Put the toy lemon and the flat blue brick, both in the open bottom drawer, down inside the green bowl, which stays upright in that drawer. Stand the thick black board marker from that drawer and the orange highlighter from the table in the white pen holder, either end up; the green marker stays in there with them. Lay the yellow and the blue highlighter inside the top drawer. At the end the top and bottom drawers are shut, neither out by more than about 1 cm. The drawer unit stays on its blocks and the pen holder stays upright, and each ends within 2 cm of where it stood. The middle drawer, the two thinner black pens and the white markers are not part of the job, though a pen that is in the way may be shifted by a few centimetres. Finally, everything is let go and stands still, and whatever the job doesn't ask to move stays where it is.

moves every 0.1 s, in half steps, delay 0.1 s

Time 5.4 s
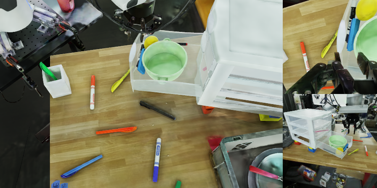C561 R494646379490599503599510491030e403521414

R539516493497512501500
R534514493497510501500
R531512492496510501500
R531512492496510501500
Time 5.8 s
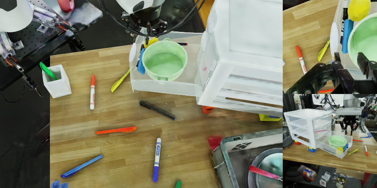C561 R498648379490599503598510486030e407523412

R529512491496510501500
R526508492497508501500
R520506490497506501500
R517502489
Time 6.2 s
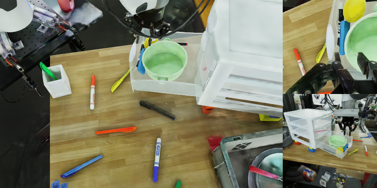C561 R501650380490599503598510482030e409524411

R512500490
R510498489
R510498491
R509498493
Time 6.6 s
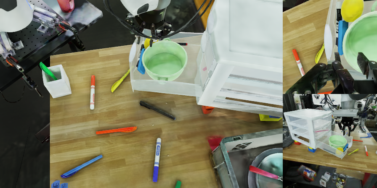C561 R502650379490599503598510481030e410525410

R504500495
hold
hold
R496498501
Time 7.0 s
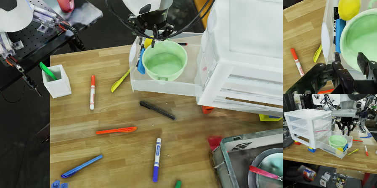C561 R503650378490600502598510480030e410525410

hold
hold
hold
hold
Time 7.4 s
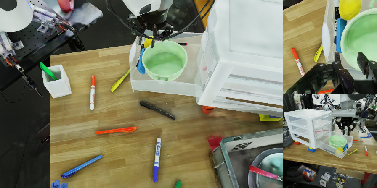C561 R503650378490599502597511480030e411526410

R499528504
R498558506
R498564506
R500582506499498497500
R502590507
R502582505
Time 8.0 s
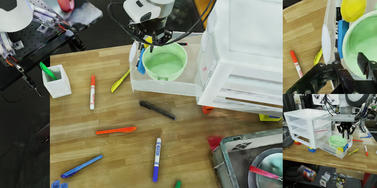C561 R502658379488599503597513481030e414528408

R501570504
R501556503
R502546501
R502530501
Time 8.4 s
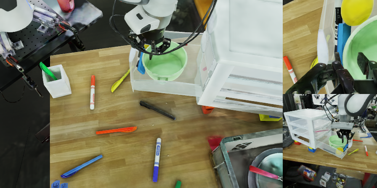C561 R502668379487599502597513481030e418532406

R502520501
R518508498498500493500
R532502494499500491500
R555496490497500484500
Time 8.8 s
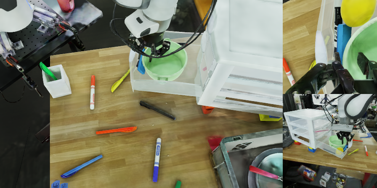C561 R502671379488599502597513481030e420533405

R572496488495500477500
R582496485495500473500
R586496484496500471500
R585496484496500471500
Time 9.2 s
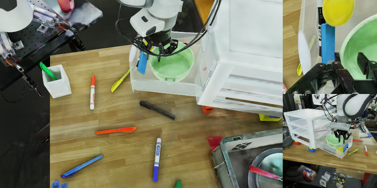C561 R511669378496600500598504481030e421534405

R585494484494500470500
R573496486495500473500
R560498487496502475500
R541500491498502482500
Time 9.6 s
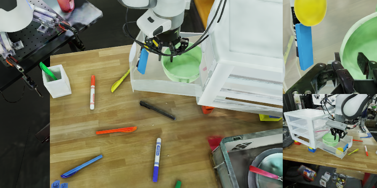C561 R521668376508600498598491482030e422536404

R526502492498502487500
R495470496501500496500
R471438498504500506500
R444438495512500521500
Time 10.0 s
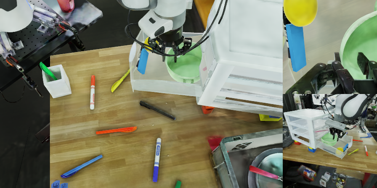C561 R523667375512599498598488481030e422536404

R424444494518500534500
R421462495521498537500
R430480498522498533500
R444492501522498527500
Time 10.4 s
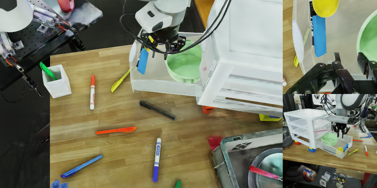C561 R512660373494600502598507479030e419533405

R466498505517498517500
R477502505517496512500
R483504507517496512500
R483504505516496510500
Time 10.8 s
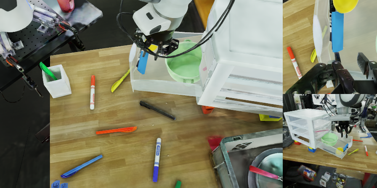C561 R505659373482598507596520480030e419534404

R486502503516498510500
R489502502514498507500
R489502502514498507500
R489502502514498507500
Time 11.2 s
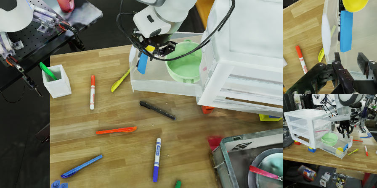C561 R502659373475596510594527480030e421535403

R492502504515498505500
R499502504512498502500
R503502503511498498500
R505502504510498497500
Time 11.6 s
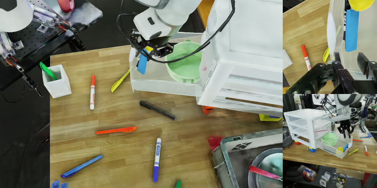C561 R500659372470595512593532481030e421536402

R504502506510498497500
R504502506510498497500
R505502504508498496500
R504502501505500498500
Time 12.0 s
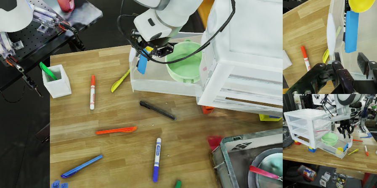C561 R500659373471595514593531483030e422537401

hold
hold
R502500505
R501500504
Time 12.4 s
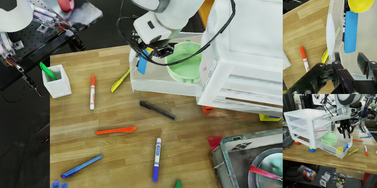C561 R500659373471595516593531483030e422537401

hold
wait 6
R497530501
R497558503500498500500
R497562503
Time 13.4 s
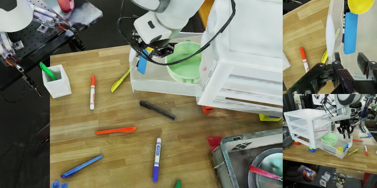C561 R500660373471594516593531483030e422538401

R496572501
R492568497
R494550494
R495538492
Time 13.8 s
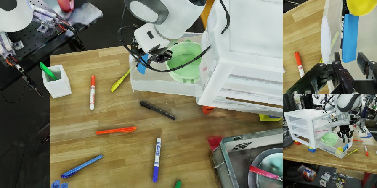C561 R500671375471594518593532484030e425541399

R496530488494498498500
R496528488494498498500
R496528488494498498500
R496530488494498498500
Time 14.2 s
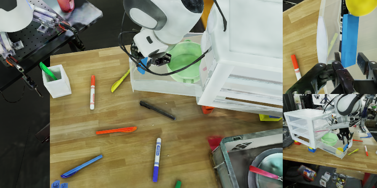C561 R499674375471594519593532484030e426543398

R496530488494498498500
R496526488494498498500
R497518486494496498500
R497512486494496498500
